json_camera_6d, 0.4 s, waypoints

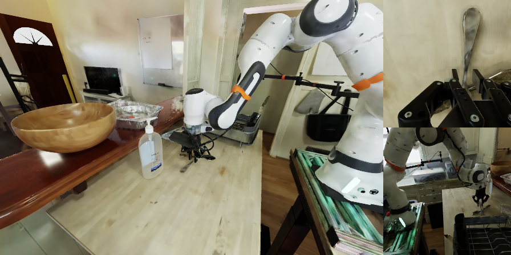R 8 157 695, 2 87 49, -83 -26 49, 27. Camera 464, 4 -90 -43
{"arm": {"position": [0.008, 0.157, 0.695], "rotation": [-0.553, 0.416, -0.722, -0.833, -0.260, 0.488], "gripper": 0.027}}

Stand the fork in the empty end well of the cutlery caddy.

{"arm": {"position": [0.003, 0.167, 0.699], "rotation": [-0.553, 0.400, -0.731, -0.833, -0.271, 0.482], "gripper": 0.026}}
